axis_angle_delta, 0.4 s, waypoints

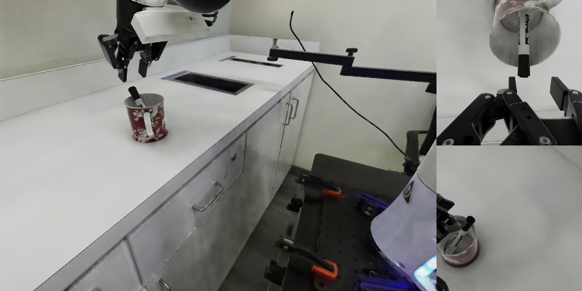R 610 0 153, 46 -13 -88, 26 96 0, 45. Camera 218 371 290, 36 -76 -54, -90 -44 1

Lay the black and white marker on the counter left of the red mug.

position: 1.7 -1.0 -0.3; rotation: -0.28 -0.81 -0.51 1.0; gripper: 4.5
